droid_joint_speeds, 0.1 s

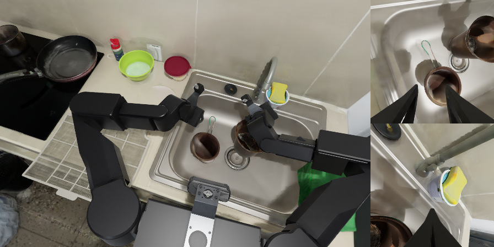R joints -91 37 112 -115 -34 -48 75, 624 -162 103, 82 -16 -54, 35 -61 71, 0. L joints 81 -38 -75 128 95 64 -62, 512 81 125, 35 -38 -85, -41 -89 22, 39. Torso joints 60. Base. Camera 98 28 860, 45 11 -88, 24 -97 0

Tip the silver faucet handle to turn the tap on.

[0.01, -0.15, 0.20, 0.14, 0.01, -0.32, -0.05, 1.00, 0.00, 0.00, 0.00, 0.00, 0.00, 0.00, 0.00, 0.60, 0.000, 0.000, 0.000, 0.00]
